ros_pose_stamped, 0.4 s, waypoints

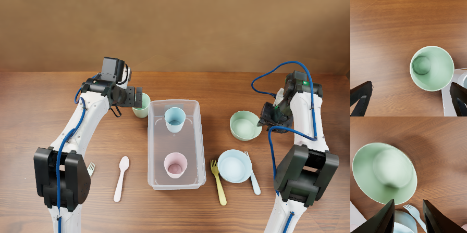R 450 -344 97, 8 18 -98, -41 -89 -19, 36. L 541 140 131, 45 -12 -88, -8 -99 9, 95. Camera 37 -8 933, 48 -2 -88, -1 -100 2
right_pose: {position: {x: 0.4499, y: -0.3442, z: 0.0972}, orientation: {x: -0.972, y: 0.215, z: -0.020, w: 0.095}}
right_gripper: {position: 0.0360}
left_pose: {position: {x: 0.5410, y: 0.1400, z: 0.1315}, orientation: {x: 0.970, y: -0.027, z: 0.236, w: 0.053}}
left_gripper: {position: 0.0950}

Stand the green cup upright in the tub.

right_pose: {position: {x: 0.4503, y: -0.3455, z: 0.0956}, orientation: {x: -0.970, y: 0.221, z: -0.015, w: 0.097}}
right_gripper: {position: 0.0357}
left_pose: {position: {x: 0.5402, y: 0.1382, z: 0.1288}, orientation: {x: 0.971, y: -0.031, z: 0.230, w: 0.056}}
left_gripper: {position: 0.0955}
